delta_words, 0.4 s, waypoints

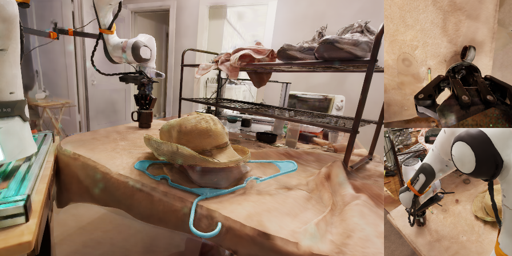R -214 177 965, 0 100 0, -80 0 60, 31. Camera 245, 2 23 97, 100 -7 0

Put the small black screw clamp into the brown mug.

R tipaway 0 open 15
